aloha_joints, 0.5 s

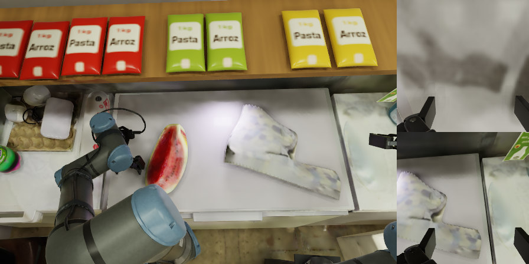R joints -72 -53 -111 -77 82 15, 371 -364 429, 50 1 -87, 0 -100 -1, 88. L joints -55 -95 -129 -61 96 33, 342 413 33, -27 -8 -96, 1 -100 8, 88. Camera 78 93 1122, 38 5 -92, 6 -100 -3
[-0.964, -1.662, -2.255, -1.068, 1.667, 0.582, 1.00, -1.260, -0.927, -1.939, -1.341, 1.430, 0.261, 1.00]

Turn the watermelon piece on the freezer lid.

[-0.946, -1.608, -2.313, -1.069, 1.646, 0.493, 1.00, -1.260, -0.927, -1.939, -1.341, 1.430, 0.261, 1.00]
